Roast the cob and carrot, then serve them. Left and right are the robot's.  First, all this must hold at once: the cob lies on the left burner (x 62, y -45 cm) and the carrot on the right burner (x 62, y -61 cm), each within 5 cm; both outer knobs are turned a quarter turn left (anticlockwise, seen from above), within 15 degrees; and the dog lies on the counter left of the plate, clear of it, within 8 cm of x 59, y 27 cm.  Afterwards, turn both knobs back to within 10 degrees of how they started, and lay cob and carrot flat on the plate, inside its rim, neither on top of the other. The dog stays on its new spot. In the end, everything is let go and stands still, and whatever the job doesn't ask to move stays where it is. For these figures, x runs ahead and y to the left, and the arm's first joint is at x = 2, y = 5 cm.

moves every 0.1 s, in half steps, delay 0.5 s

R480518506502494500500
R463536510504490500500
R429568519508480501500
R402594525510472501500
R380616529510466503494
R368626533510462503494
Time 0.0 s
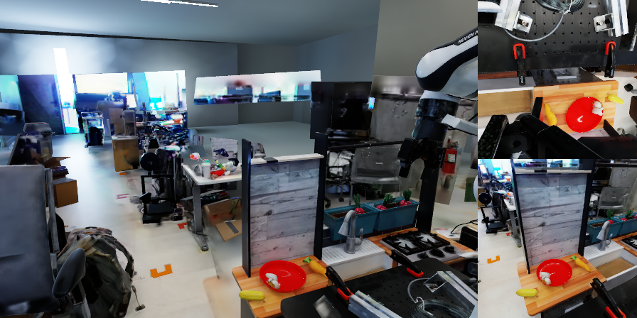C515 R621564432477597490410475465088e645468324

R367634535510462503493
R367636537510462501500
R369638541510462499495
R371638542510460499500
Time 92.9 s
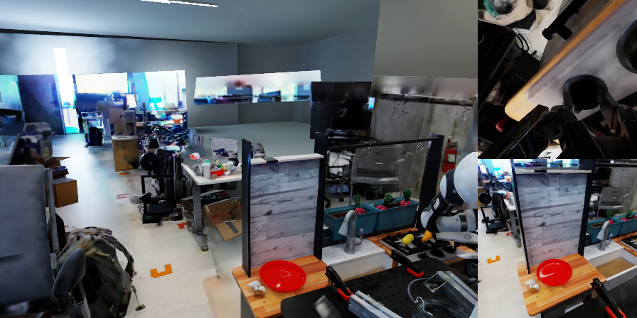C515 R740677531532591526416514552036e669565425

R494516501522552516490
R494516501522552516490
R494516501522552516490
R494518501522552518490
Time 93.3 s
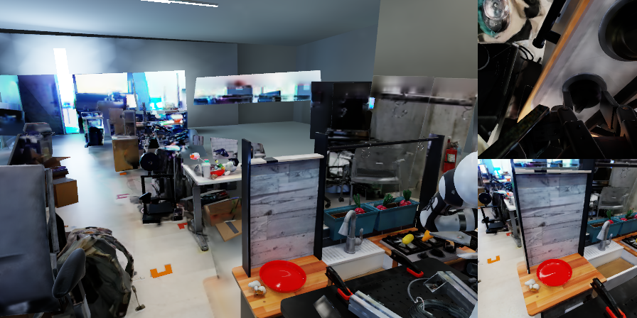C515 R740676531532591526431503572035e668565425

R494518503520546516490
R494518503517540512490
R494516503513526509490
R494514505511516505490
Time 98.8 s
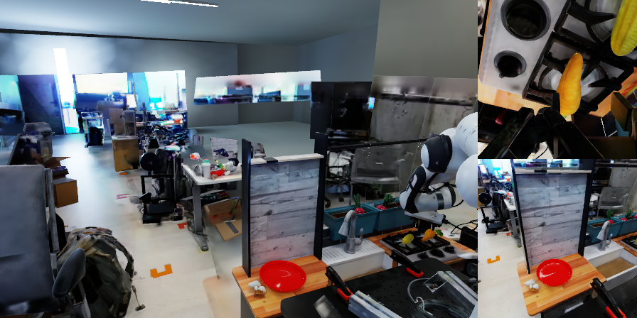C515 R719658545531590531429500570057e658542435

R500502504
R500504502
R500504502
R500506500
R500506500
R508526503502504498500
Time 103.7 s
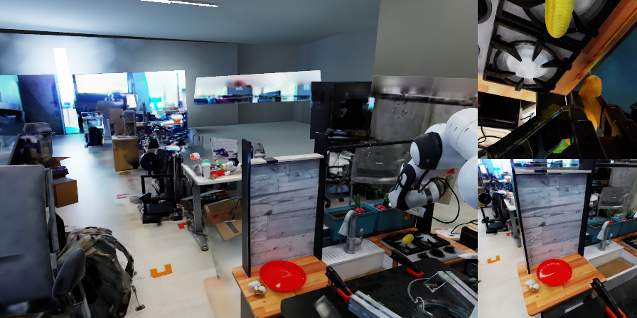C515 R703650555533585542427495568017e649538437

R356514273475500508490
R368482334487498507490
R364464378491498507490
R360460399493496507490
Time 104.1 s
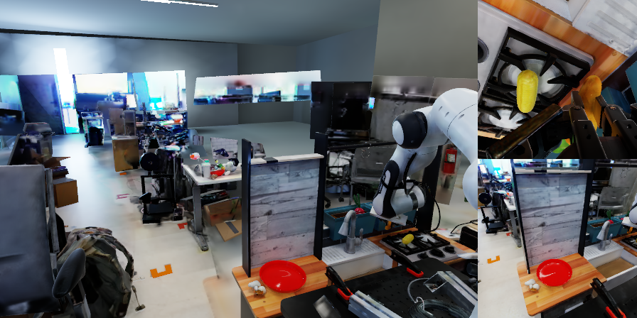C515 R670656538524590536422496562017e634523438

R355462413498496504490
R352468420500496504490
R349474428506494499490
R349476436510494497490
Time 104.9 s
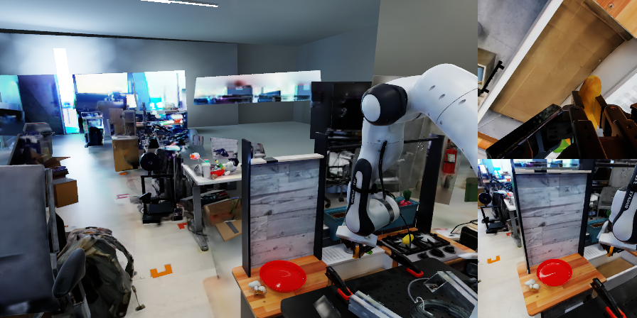C515 R616663495514597520416501553017e604507428

R356488490518492494490
R353492498517492492490
R350494504517492492490e402550397
R348496508517490492490
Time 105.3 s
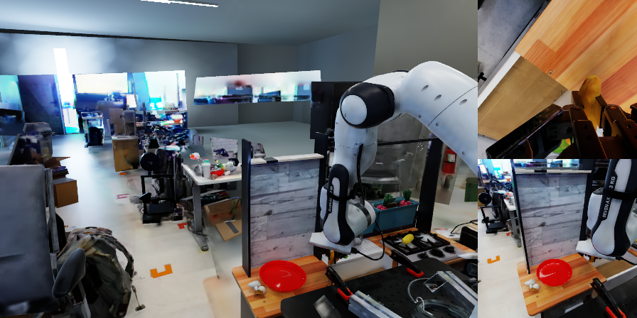C515 R587663485513596523412501547017e585506417

R358506511515490493490
R373516514516492495490
R416542524514496497490
R453562533512500499490
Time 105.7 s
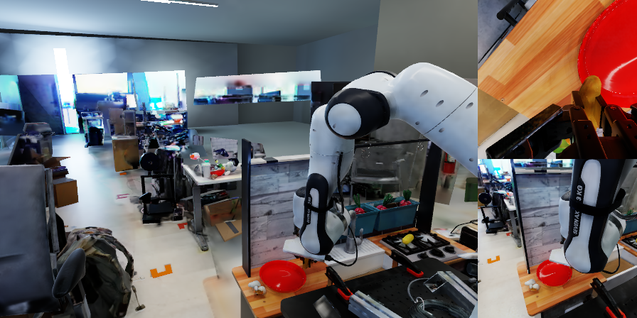C515 R561662479513595530408500540017e569509403

R487570537508504499490
R504568540508506499490
R506550538506506501490
R501534534506504501490
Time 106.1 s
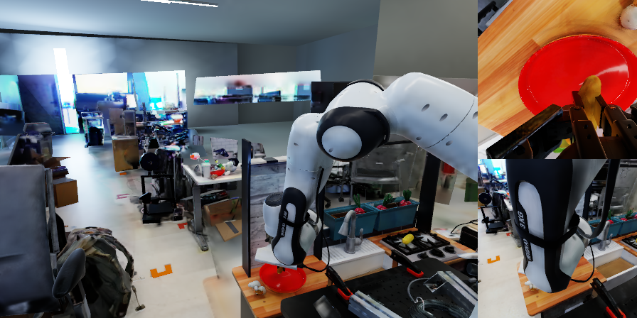C515 R538663474513593535405501533017e559516391

R499518530504504504490
R498508526504504504490
R498502526505506506490
R500498524503506506490
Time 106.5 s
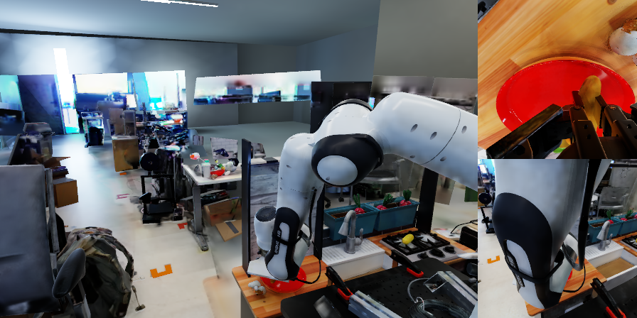C515 R534674475514592537405502532017e555526389

R502496522502506504523
R502494522502506504523
R504494520502506504523
R504494518502506504514
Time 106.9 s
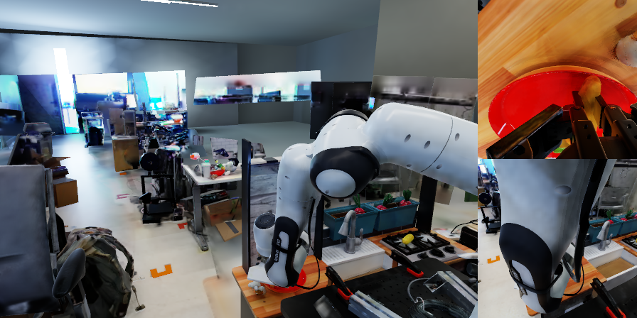C515 R534678476515591538405502531017e555532390

R504494516
R503494514
R503496510
R501498506
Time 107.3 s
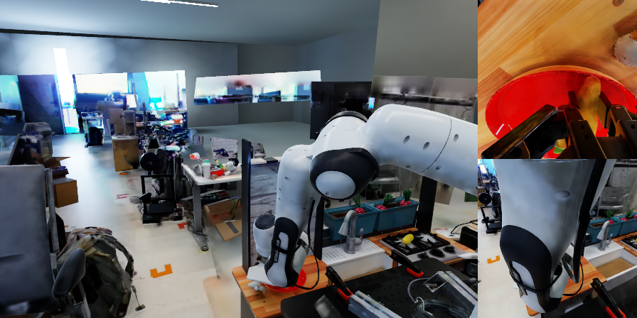C515 R534679477514591538405502532030e555532390

hold
hold
hold
hold
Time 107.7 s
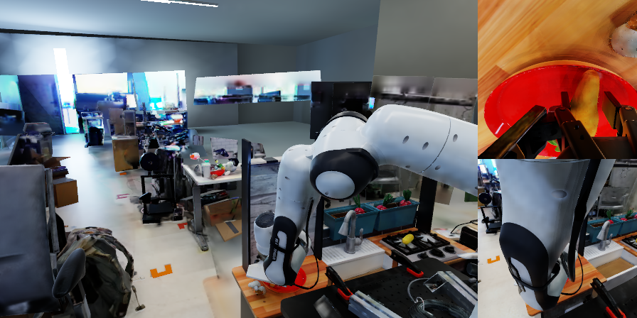C515 R534678478514592538406500535040e555533390

hold
R502472500
R504444500
R536410499
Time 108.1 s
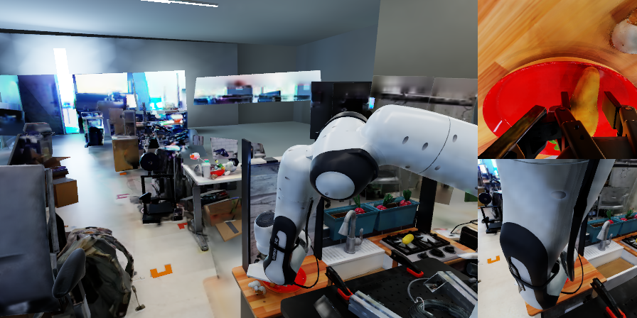C515 R534678479514591538406500534040e555533391

R570382493
R621392486488512505500
R661414481479522512500
R687444476473526515500
R693462476474526519500
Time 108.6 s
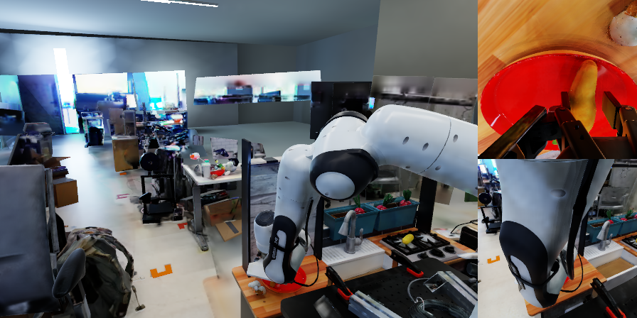C515 R534676481514591539406500533040e555531391

R687468476476524520505
R676470475478522520505
R669470480478522520506
R663468486480520518500
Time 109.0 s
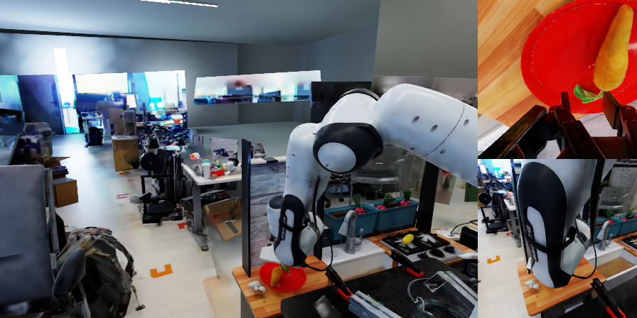C515 R550665484516592536408501539040e560519395

R661466501480520520500
R660466511482520518500
R657468523483518516500e669458544
R656470533483518514500
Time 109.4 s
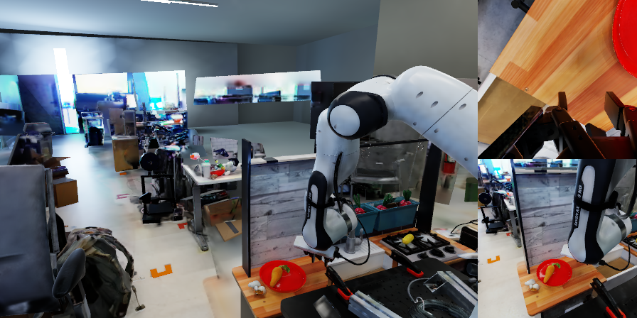C515 R582664485515596523415501553045e578509413

R647472550491512509505
R643476567498508502505
R640480581504504498506
R637488589506502495500
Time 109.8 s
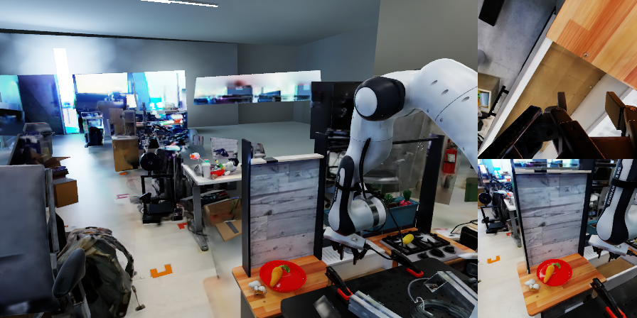C515 R610663487511598513422500563046e601504425

R638496601505502493500
R643502611507502491500e555558527
R644506619507502489500e553572529
R642508625507502489500
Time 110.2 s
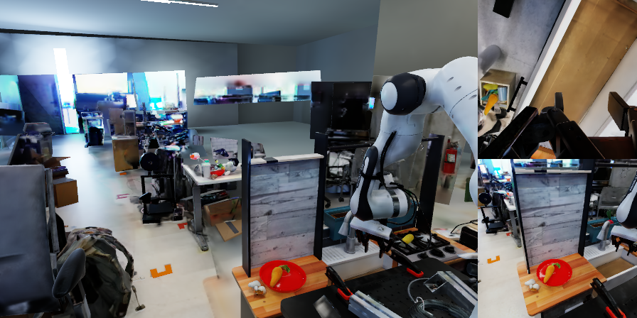C515 R637660495509599510428500569051e621502430

R634510624507504491500
R630510620505504491500
R619510609505502493505
R608510600505502493505
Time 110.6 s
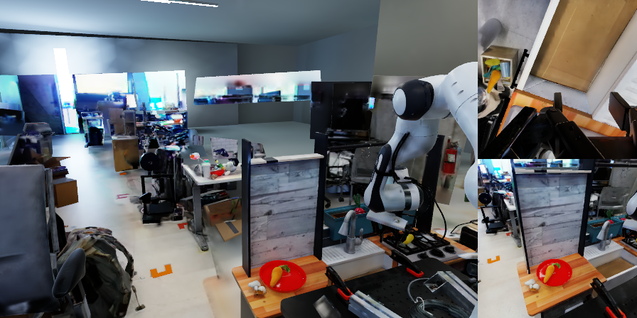C515 R659657509513598514430499571053e631507433

R591510586505502493505
R577510575503502494500
R558510559
R547508548
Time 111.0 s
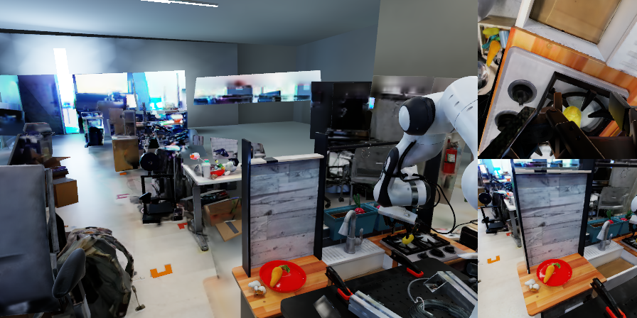C515 R679657526518597517431500573053e639517436

R531506533
R520504520
R513502511
R509500505
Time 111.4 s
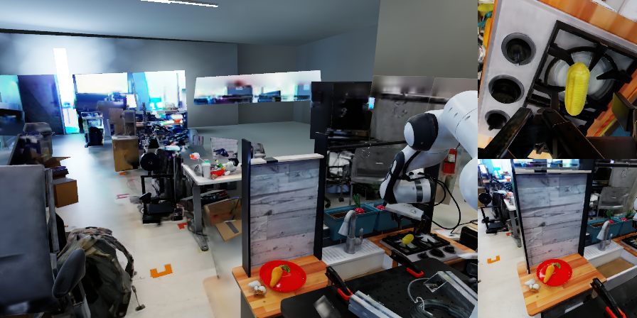C515 R693657537520596520432499574059e645527437

R508500501
R508498501
R508498499
R506500499
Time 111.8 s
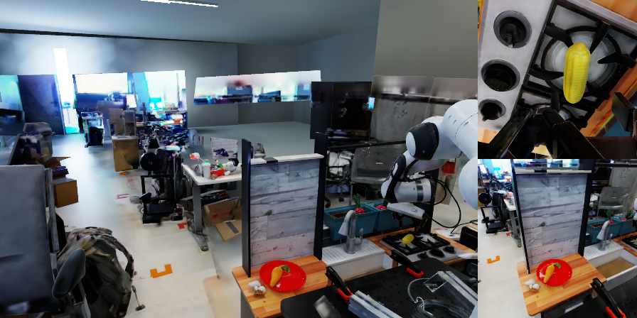C515 R696658541521596520432499573059e647533438

hold
hold
hold
hold
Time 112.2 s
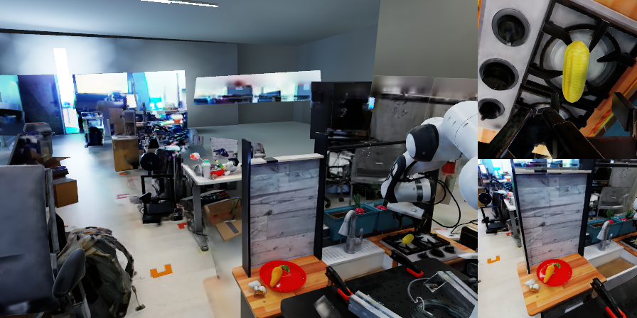C515 R697658542521596520432500573059e647534438

hold
hold
hold
hold
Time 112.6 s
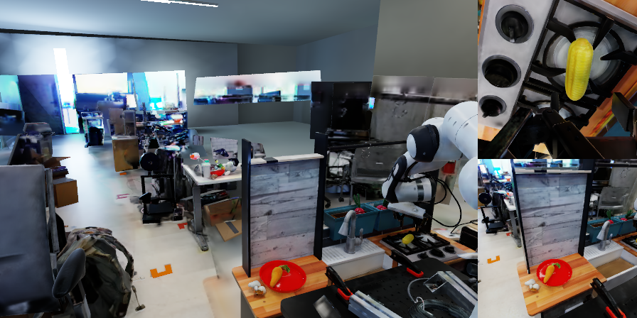C515 R698658542522596519432501573059e648534437

hold
hold
hold
hold
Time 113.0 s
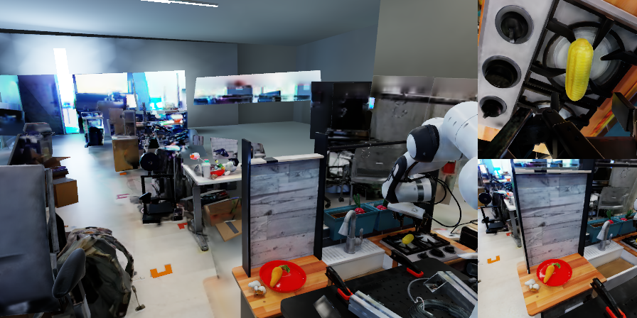C515 R698658542522596519432501573059e648535437

R502518500502504500500
R502540502502506500500
R504560504502506500500
R507572507
R509570509
R509562511
R509546513
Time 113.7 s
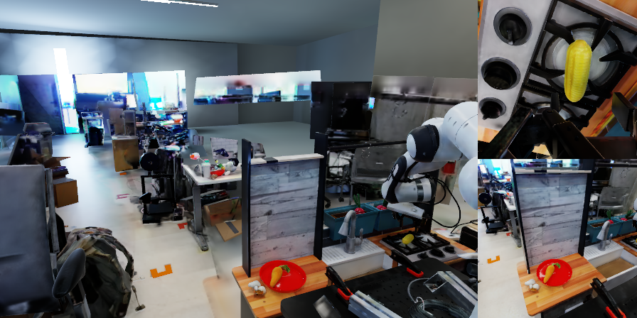C515 R697659542522596519433500574059e648536437

R507534513
R505520514
R503510510
R503504508
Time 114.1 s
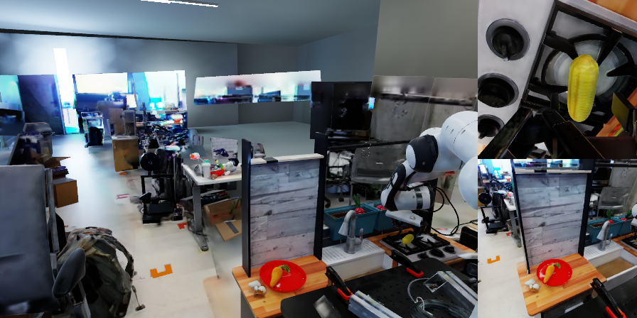C515 R697668541522596519434500576059e648543437

R501502506
R500502504500502500460
R500504502500502500460
R500504502500502498460
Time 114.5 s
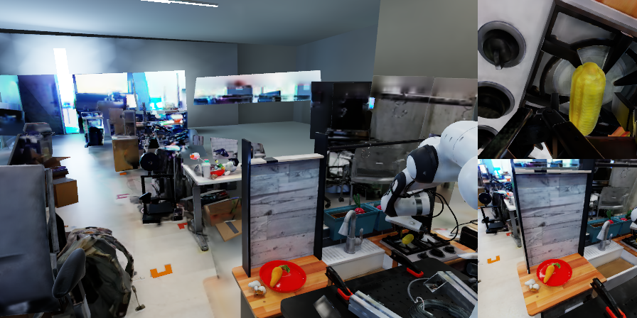C515 R698673542522596519435500576059e649550437

R502504500500500498460
R502502500500500498465
R502502500500500498474
R500502498500500500475
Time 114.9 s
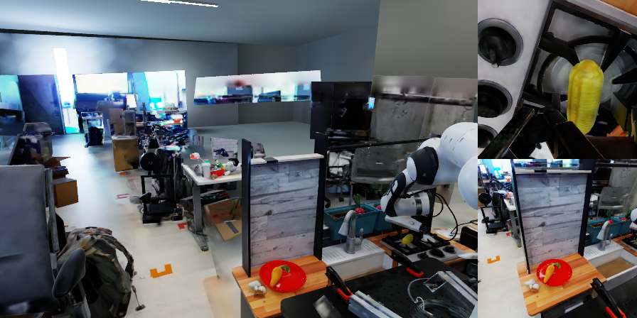C515 R698673543522596520435500576051e649551436

R500502498500500500475
hold
hold
R496474496
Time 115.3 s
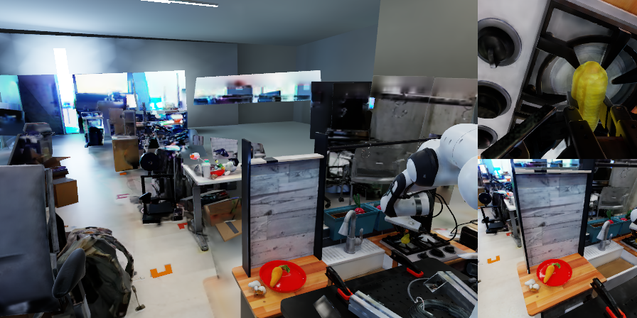C515 R698673543522595520435500576026e649552436

R493448495
R465418471
R435392446498500504490
R391406406493498509490
R355428371487496513490
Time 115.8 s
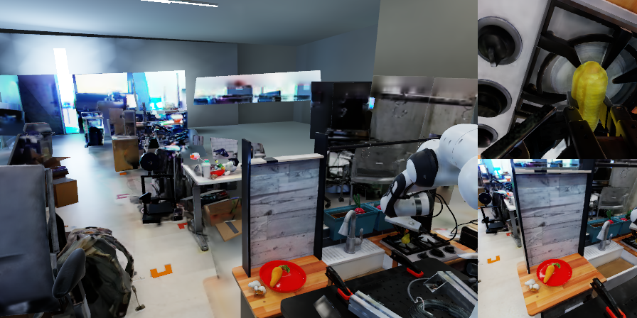C515 R699673543523595520435500576026e649551436

R334458341485496513490
R322484318483496516490
R319494310485496515490
R322486322489494515490
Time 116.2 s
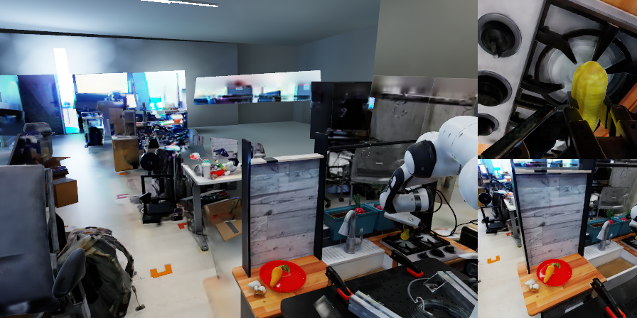C515 R696666543524595521434500576026e646543438

R324476336491494515490
R323468346493494515490
R320466358494494517490
R317466369494492517490
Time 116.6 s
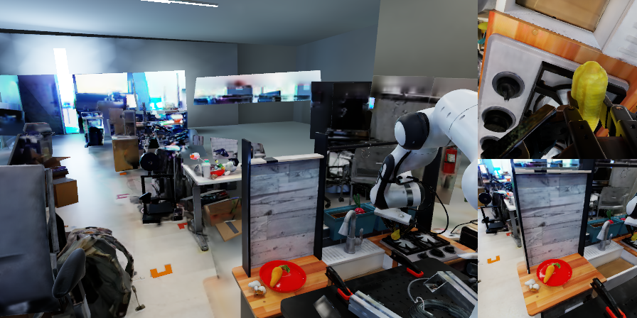C515 R676662529519597515433502574026e636524438

R312468383495490513490
R311470393497490510490e417436456
R306472408504486504490
R303474418510482499490
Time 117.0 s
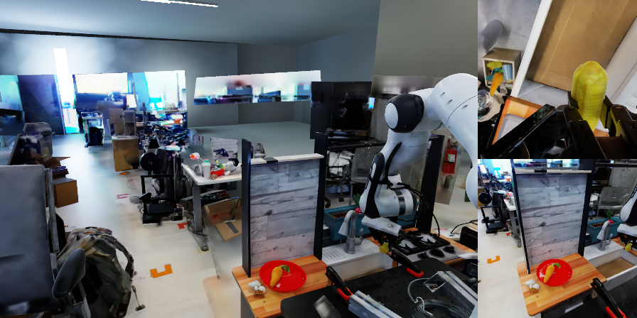C515 R652665508514599510432502573026e626512435

R303476434514480497490
R308476446515480493490
R312478462517480492490
R315482473517478492490
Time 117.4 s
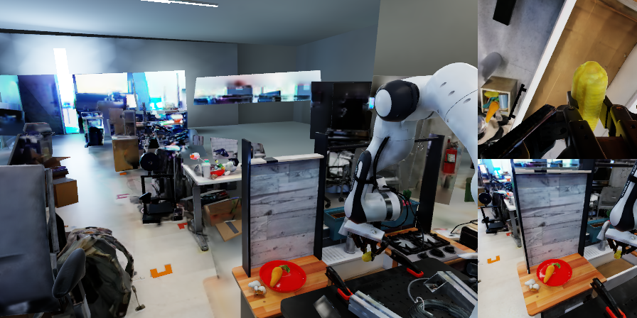C515 R626665493509599506429502570026e614506430

R318490483517478492490
R318498491517478490490
R333512498515480491490
R345524499513480491490
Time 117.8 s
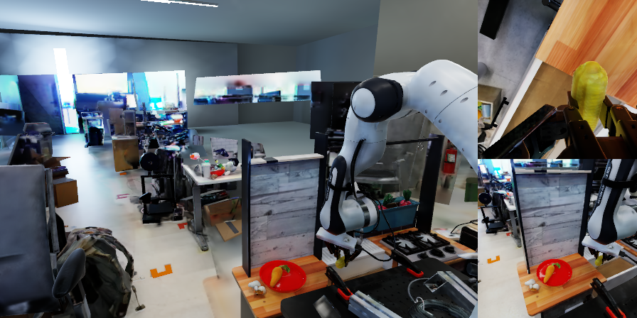C515 R596664484511599511423501564026e594505422

R388552501507486493490
R428576503504492496490
R469584507
R491582509
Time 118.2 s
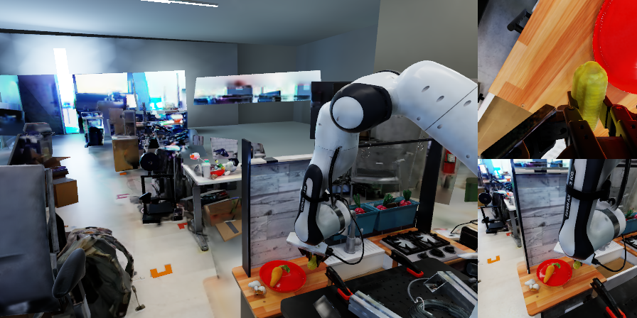C515 R569662481513597521417499555026e574508409

R495566507
R490548503
R486532499
R484522496
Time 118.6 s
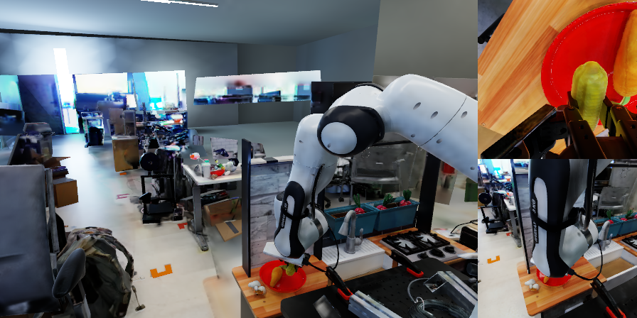C515 R551668480515595526413500550026e563517400

R483514494
R483508492
R485506491499498506516
R487504489498498504516
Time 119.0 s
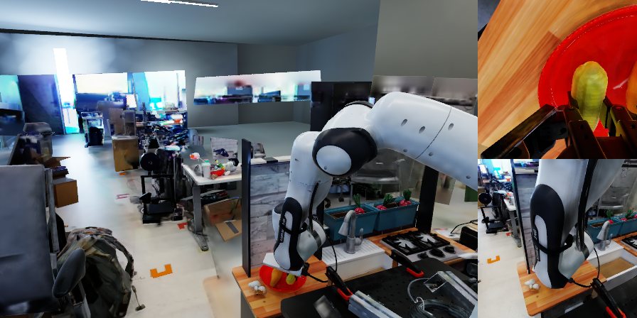C515 R552678481517595527413502550026e562526401

R487504489498498504516
R487504491498498504509
R489502493
R496500496
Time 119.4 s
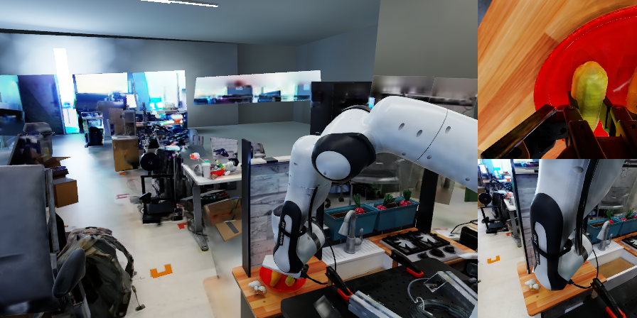C515 R552679482517595527413502550026e561528401

hold
hold
hold
hold
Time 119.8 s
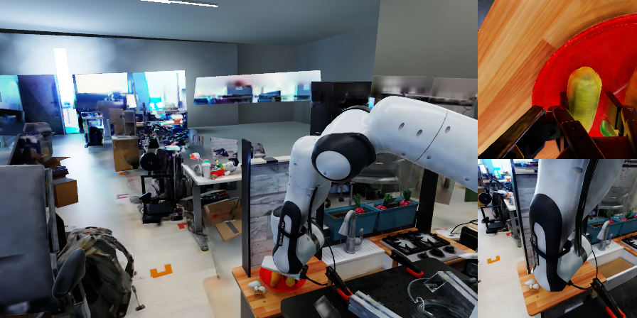C515 R551680481516595527413501549042e561529402

R500496498
hold
hold
hold
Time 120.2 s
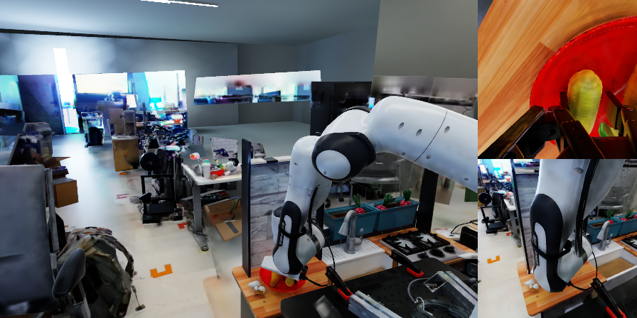C515 R550680481515595527413500550042e562529402

hold
hold
hold
R502498496
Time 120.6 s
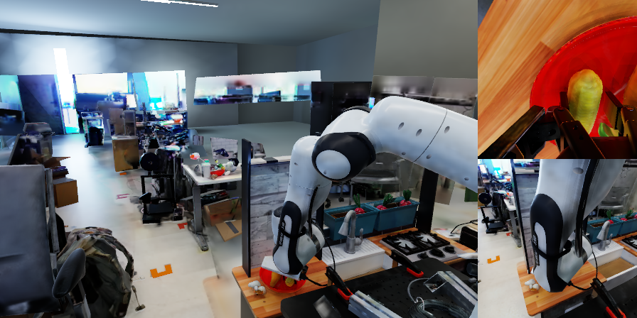C515 R550680481515595527413500549042e562529402

R504500496
R504500496
R504500496
R504500498
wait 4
R500474500
R500450500
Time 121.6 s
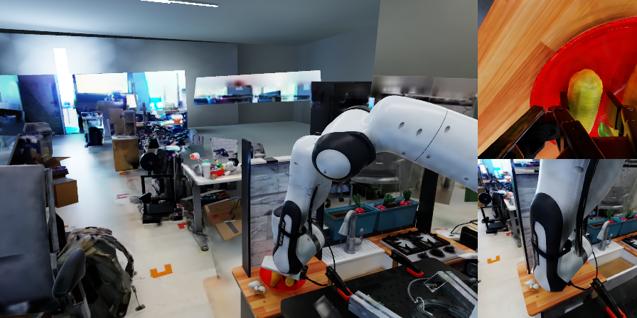C515 R550680481515595527413500549042e562528402

R500424500
R502408498
R517396492496496500508
R531394483492490499508
R556396473484478502526
R573400467476468504520
R575410467474466506529
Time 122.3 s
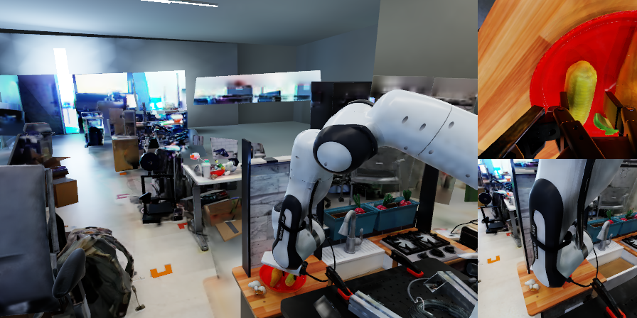C515 R549675481514595527413499549042e563523402

R570418471477468508519
R554432477482474506515
R538450476486480503506
R520472480490488501505
